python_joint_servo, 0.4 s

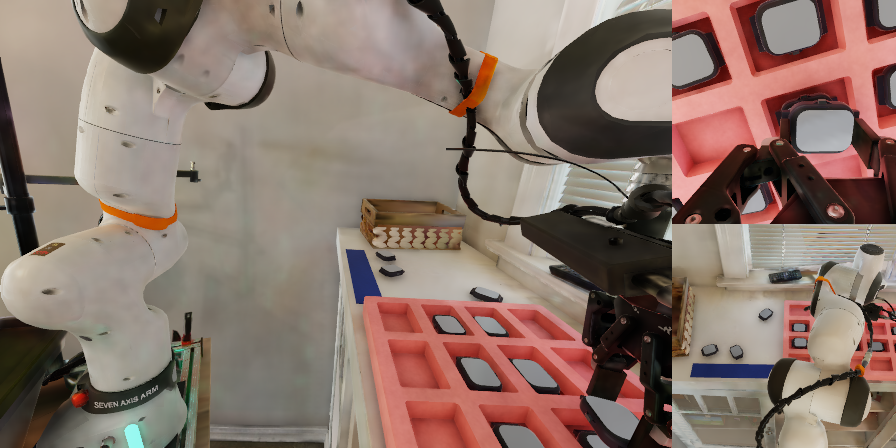R joints -23 14 -19 -97 5 110 -6, 481 -404 70, 0 1 -100, 61 79 0, 52. Camera 150 -474 286, 39 89 -26, 92 -38 7
arm.servo_j([-0.409, 0.241, -0.325, -1.694, 0.079, 1.928, -0.105])
arm.gripper.move(0.052)

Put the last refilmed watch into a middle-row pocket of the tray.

arm.servo_j([-0.493, 0.319, -0.341, -1.567, 0.112, 1.885, -0.291])
arm.gripper.move(0.011)
